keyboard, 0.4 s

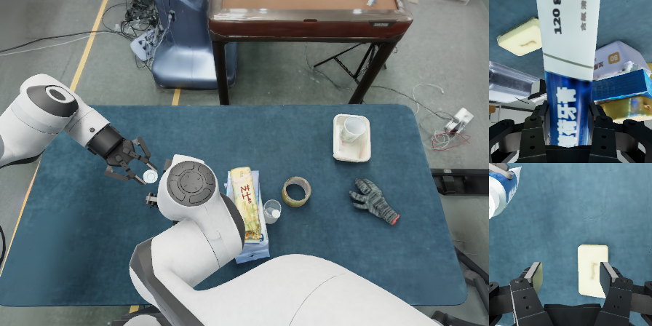R -183 657 160, -33 94 12, 94 34 -10, 55. L -274 672 258, 68 57 -47, 59 -4 80, 33. Camera 875, 0 92 40, 100 0 0

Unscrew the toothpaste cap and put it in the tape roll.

R> d10 r42 w15 i7 e2 j5 x1 L> d10 r6 s6 k2 q1 x33
